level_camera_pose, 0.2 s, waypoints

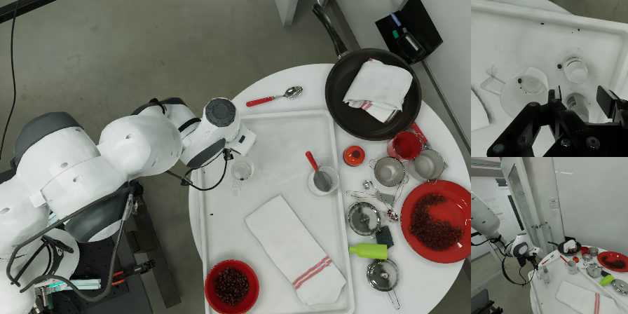R -29 1323 273, 2 100 -1, -22 1 98, 45. Camera 1461, 0 98 17, 100 0 0
R493831318502600499478501598045

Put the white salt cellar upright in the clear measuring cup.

R492838320501600499493501600060
